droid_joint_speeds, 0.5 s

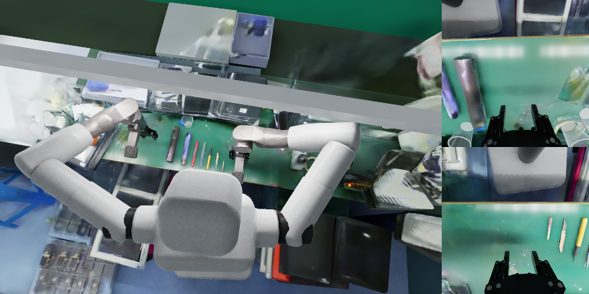R joints 103 33 -128 -115 -5 -5 59, 298 -112 58, 0 0 -100, 13 99 -1, 40. L joints -105 58 126 -97 33 -55 -45, 385 303 77, -1 0 -100, 13 99 0, 47. Camera -1 -39 1139, 31 1 -95, 3 -100 0

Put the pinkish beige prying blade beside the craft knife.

[0.02, 0.04, -0.02, -0.01, -0.01, -0.02, 0.00, 0.43, 0.00, 0.00, 0.00, 0.00, 0.00, 0.00, 0.00, 0.33]
